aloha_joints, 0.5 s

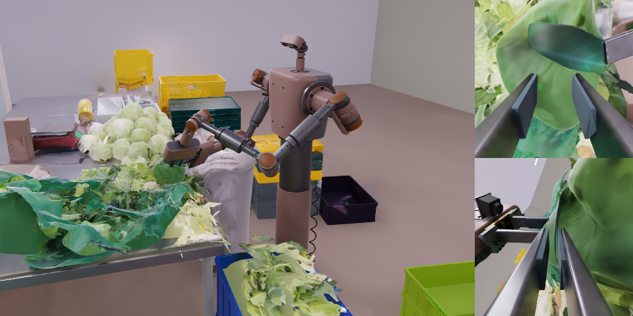R joints 116 -83 -124 -90 12 18 62, 564 -25 157, 84 54 -1, 31 -50 -81, 8. L joints -143 -87 138 -76 -59 74 29, 614 34 170, 14 -63 -76, -98 -20 -1, 31. Camera 942 1740 825, -32 -88 -34, -94 34 0
[-2.495, -1.523, 2.414, -1.325, -1.038, 1.297, 0.502, 0.39, 2.019, -1.456, -2.161, -1.564, 0.206, 0.309, 1.075, 0.10]

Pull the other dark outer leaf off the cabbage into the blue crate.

[-2.495, -1.523, 2.414, -1.325, -1.038, 1.297, 0.502, 0.39, 2.020, -1.456, -2.163, -1.564, 0.210, 0.306, 1.075, 0.15]
